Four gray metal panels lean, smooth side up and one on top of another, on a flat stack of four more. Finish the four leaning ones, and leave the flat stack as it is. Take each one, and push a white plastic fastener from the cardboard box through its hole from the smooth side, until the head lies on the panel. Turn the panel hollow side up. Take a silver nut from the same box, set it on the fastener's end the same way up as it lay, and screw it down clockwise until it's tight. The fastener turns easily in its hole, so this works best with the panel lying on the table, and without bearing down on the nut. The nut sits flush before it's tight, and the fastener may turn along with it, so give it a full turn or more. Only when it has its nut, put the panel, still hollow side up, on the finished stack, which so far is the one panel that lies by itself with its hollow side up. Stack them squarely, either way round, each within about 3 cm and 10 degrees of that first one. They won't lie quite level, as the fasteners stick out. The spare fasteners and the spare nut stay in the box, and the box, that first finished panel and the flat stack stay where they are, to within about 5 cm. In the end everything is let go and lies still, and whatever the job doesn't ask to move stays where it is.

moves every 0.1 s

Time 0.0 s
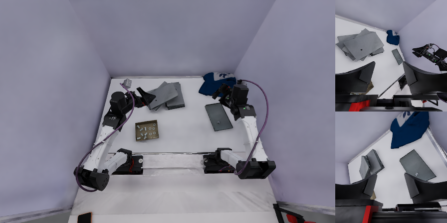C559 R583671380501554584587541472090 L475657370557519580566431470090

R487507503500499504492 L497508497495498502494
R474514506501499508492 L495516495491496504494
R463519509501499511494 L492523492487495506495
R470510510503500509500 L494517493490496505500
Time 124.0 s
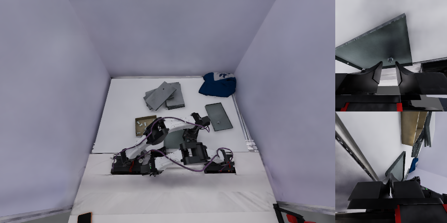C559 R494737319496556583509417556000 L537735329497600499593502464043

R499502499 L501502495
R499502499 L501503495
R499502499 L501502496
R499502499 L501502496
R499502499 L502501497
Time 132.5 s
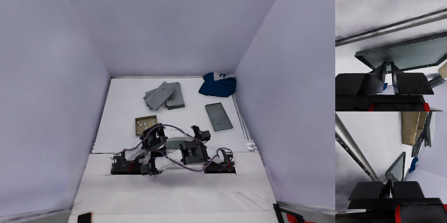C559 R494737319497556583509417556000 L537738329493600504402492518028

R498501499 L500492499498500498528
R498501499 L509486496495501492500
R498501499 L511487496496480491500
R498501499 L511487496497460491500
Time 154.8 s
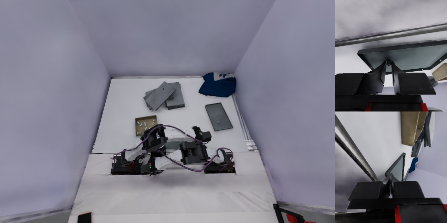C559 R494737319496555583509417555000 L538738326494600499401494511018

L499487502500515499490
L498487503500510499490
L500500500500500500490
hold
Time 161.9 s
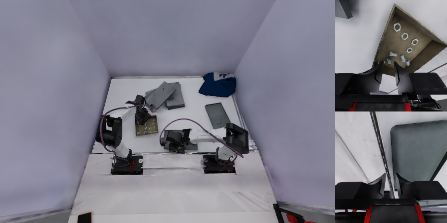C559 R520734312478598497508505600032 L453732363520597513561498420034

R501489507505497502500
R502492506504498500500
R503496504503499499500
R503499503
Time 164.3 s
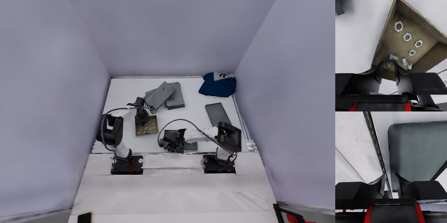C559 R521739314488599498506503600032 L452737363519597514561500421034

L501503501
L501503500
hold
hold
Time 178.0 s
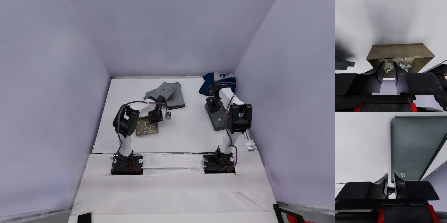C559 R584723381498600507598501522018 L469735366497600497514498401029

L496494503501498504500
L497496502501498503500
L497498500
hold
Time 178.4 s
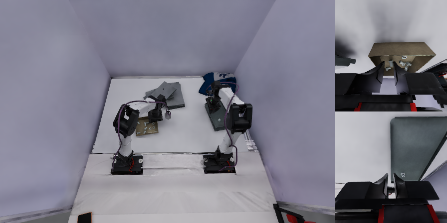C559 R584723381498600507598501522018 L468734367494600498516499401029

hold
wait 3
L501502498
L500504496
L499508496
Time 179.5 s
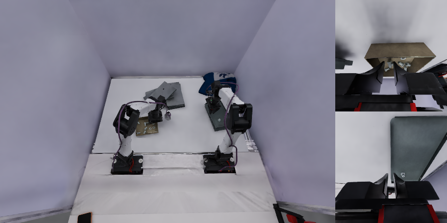C559 R584723380498600507598501522018 L468735365494600497516498401029

L499515497
L499513498
L499511498
L499508498
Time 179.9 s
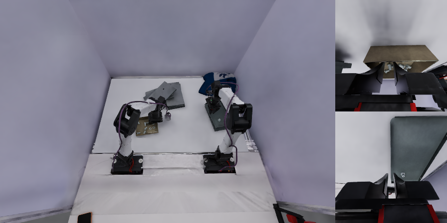C559 R584723380498600507598501522018 L468737366494600497516498401029

L498507497
L498507496
L498507496
L498505497
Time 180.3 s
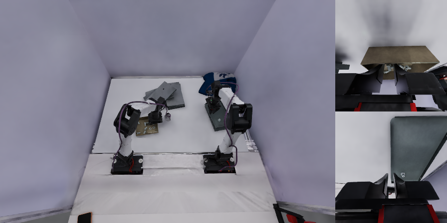C559 R584723380498600507598501522018 L467739365493600497516498401029

L499502500
L500501501
hold
hold
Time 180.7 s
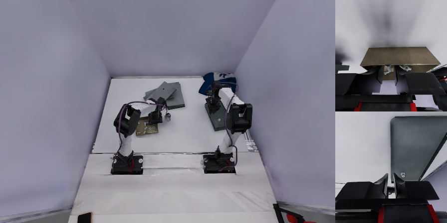C559 R584723380498600507598501522018 L467739365494600497516499401029

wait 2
R485499503503504505500 L499500499
R470498505506508509500 L498500498
R466497506507509510500 L498500498
R457492508510512513505 L499499499500500500494
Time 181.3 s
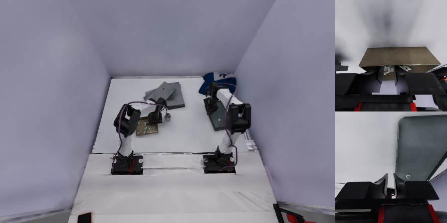C559 R578725380494600507598505519018 L467739365493600497516498401029

R454488512513514516505 L499499500500500500494
R460486512513514515500 L499499499500500500495
R456486514513515516500 L499499499500500500476
R453487516514516517500 L499499499500500500476
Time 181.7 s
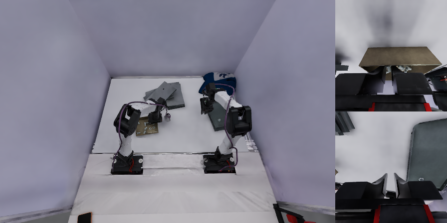C559 R567724381484597517599515509022 L467739364493600497516499401007

R458488515512514515500 L500499499500500500486
R455487516513514516505 L500485501500499499500
R453484519514516518505 L499470502
R458485517513514516500 L499466503
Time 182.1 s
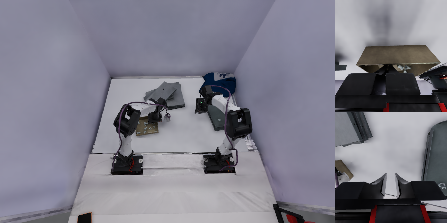C559 R555725382476593527597525500027 L466738364492600496516497401000

R455483517514515517500 L496459509501494497500
R452482520515516518500 L492458513501490495500
R458483519514514517500 L491465511500489496500
R456481520514515518505 L487466511500486495500
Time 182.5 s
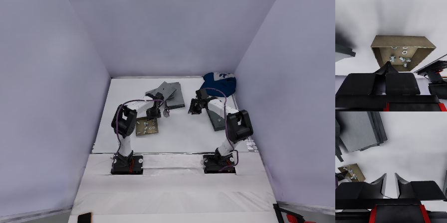C559 R543725382468587537593537492027 L465729367494600497523498403000

R455479523516516518505 L487466510499485495500
R460480522514515516500 L490468509499487495500
R457478522515516517500 L488467513500484494500
R456476525517517518500 L485469512499482494500
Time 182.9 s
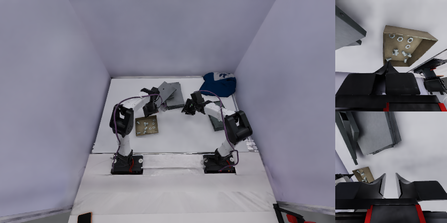C559 R531724384462580547586549487031 L461723371498600496535497406000

R463478523515516517500 L487473510499484494500
R460477523516517518506 L485473512499483494500
R458476526517518519506 L485475512498482493500
R463478524515517517500 L488478511498484494500
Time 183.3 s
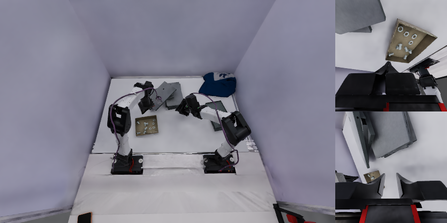C559 R519722385458569559578561484037 L455715375504600498550496413000

R460482524514517517500 L485479513497482494500
R459485525514518518500 L484481512495481494500
R467487523512516515500 L488484510495483494500
R467488521512515515505 L493489506496488495500
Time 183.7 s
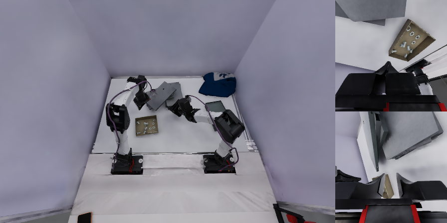C559 R507722387458559569569570482038 L450710380508600498563493423000

R472485522512515515505 L499494499497494497500
R473485523512514515500 L502497498497497497500
R477485520510512513500 L504498500498498498500
R481484521509510511500 L504498501498498498500
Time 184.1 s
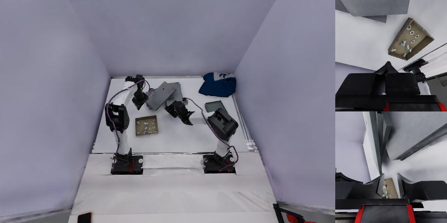C559 R501724389460553575562576480041 L449709379509600496566491425000

R483482523509509510500 L503498501
R483481523508507510500 L503498502
R483482521508506509500 L502499501
R484482519507505509500
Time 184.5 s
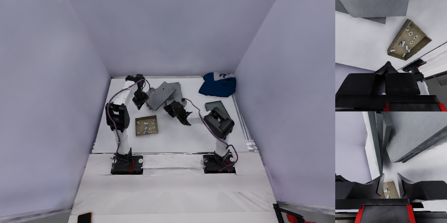C559 R499726391461550577559578479041 L450709380511599495567489426000

R484482518507505508500
R483482518507505508500
R484482517507505508500
R487481516507504508500
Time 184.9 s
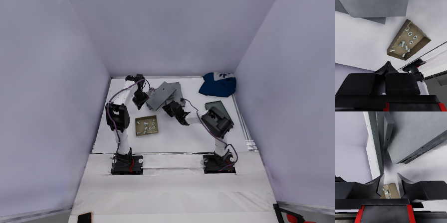C559 R496727393461549578558579480041 L450709379511599495567489426000

R490481514506504507500
R491480514506504507500
R492480514506504506500
R492480513506504506500
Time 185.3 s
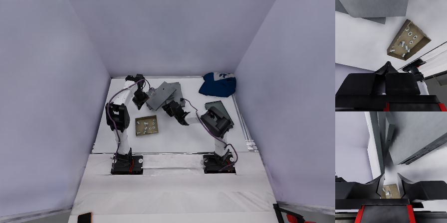C559 R495725394462546580556580480042 L450709379511599495567489426000

R493483511505503505500
R495489506503502504500
R498496503
hold
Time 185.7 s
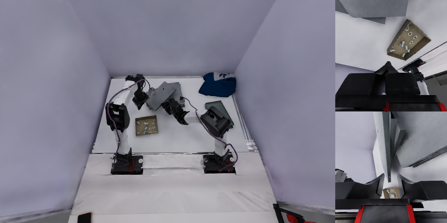C559 R494721397462541583552584482042 L450709379511599495567489426000

R500502499
hold
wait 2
R499501500 L505505496505506497514
R498501501 L511511491510511494508
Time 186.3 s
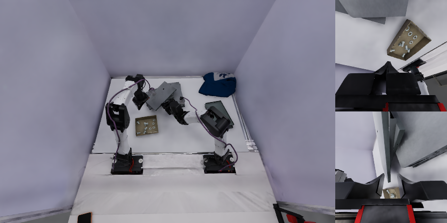C559 R494721397462541583552584482042 L450711379511599494566488426006

R496501503 L516515486513516492510
R495502504 L521510487519520490500
R494503505 L526506495523522488508
R494505506500500499500 L527508497524523487507
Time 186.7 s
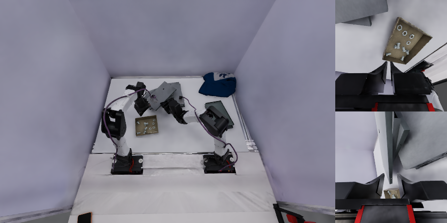C559 R492721399461540583551584483042 L454716371518598502554492416014

R494505506 L527511498523523487510
R494507506 L528512498523523487507
R492506508500500500500 L528512498522523487510
R491505510 L528511499522523487507
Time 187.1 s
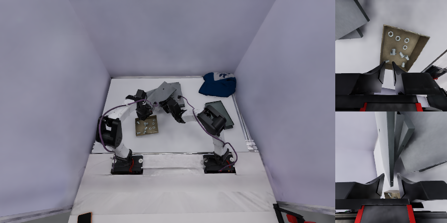C559 R489722401461540583551585483042 L459722366528595512537501407025

R490505512 L527511500522521487510
R490504512501500500500 L525511500520519489507
R492503510 L522507502518516490505
R496504506 L519505506515513492500
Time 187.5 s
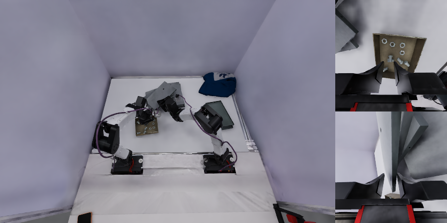C559 R486723404461539583550585484042 L463728364538591519524510404033

R499503503 L516504507512510493500
L513504505510508495500
L512505503508507496500
R501502500 L511506501507507496500
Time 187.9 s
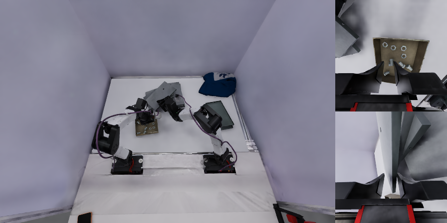C559 R485723405461539583550585484042 L464730365541589522521514403033

R502502500 L510506500507506496500
R502502500 L509507499506506496500
R502502500 L509504499505505497500
R501502500 L509500501505505497500
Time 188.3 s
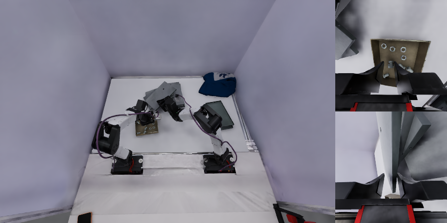C559 R485723405461539583550585484042 L465732365542588523519516403033

R502502500 L508499501505505497500
R501502500 L507499500504505497500
R501502500 L507500499503504498500
R501502500 L506500498503504498500
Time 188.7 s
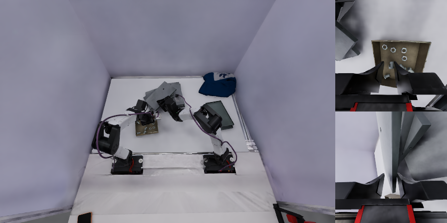C559 R485723405461539583550585484042 L466732365544587523518517403033

L505500498503503498500
L504499499502503498500
L503496501
L502496502
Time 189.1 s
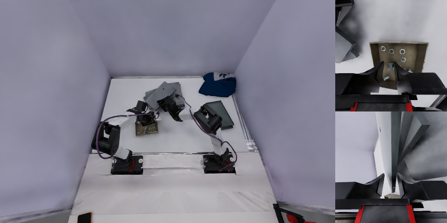C559 R485724405461539583551585484042 L467732364545586523516518403033

L501497502
L500498501
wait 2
L497495501499496504500
L493491502498493508500
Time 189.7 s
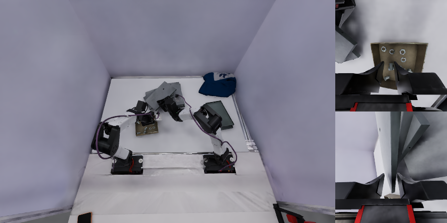C559 R485724405461539583551585484042 L467732364545586524515519403033

L489491503497489513500
L483493505496485517500
L483498502488468509500
L484503499480453500500
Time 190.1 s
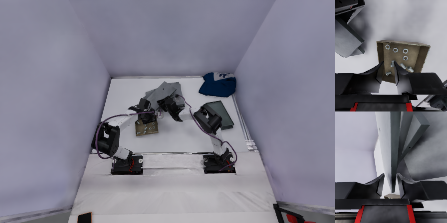C559 R485724405461539583551585484042 L467728366536589527526518405033

L486507496475439492500
L488507496473432488500
L489506497472429486500
L491504499472427484500
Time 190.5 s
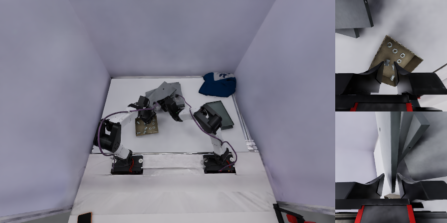C559 R485724405461539583551585484042 L465729365532591526573493433033

L493504499472427483500
L495503498473427482500
L492504499480440493500
L488506501485453504500
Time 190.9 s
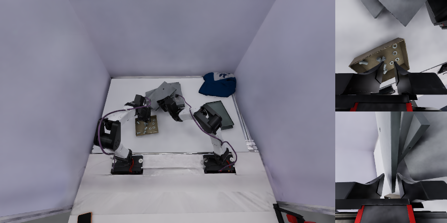C559 R485724405461539583551585484042 L464729365529592527596473489033

L483509501489465514500
L479509503492473518500
L480509502494478518500
L479509501495481518500
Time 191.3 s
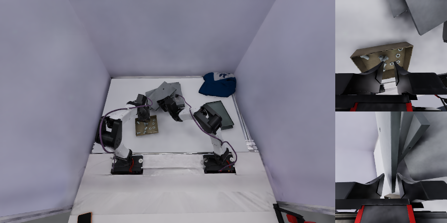C559 R485724405461539583551585484042 L462730366514596526598483512033

L479510502496483517500
L480510502496485517500
L481509502497487515500
L484506501498489513500
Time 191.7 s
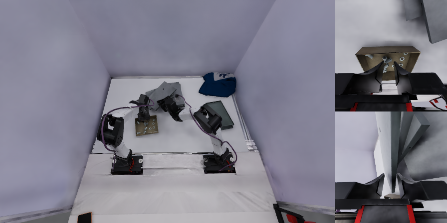C559 R485724405461539583551585484042 L459732366501597525597493522033

L487504501498492510500
L489503501498494508500
L490503501498495507500
L490504500498495506500
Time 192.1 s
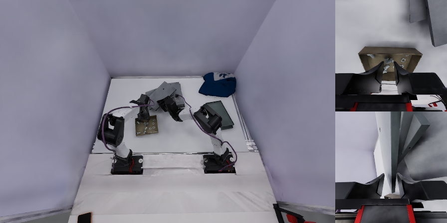C559 R485724405461539583551585484042 L458732367497597524597497525033

L491504500498496505500
L494502499499497504500
L496500500
hold
